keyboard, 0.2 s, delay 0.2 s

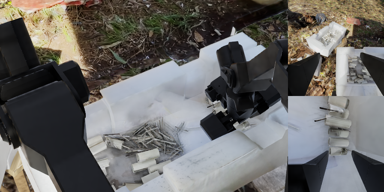R 232 812 671, 20 92 33, 83 -34 45, 49. L -195 487 439, -40 64 66, 85 -1 52, 86. Camera 850, 0 73 68, 100 0 0

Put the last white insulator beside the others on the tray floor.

R> a1 r8 s1 z10
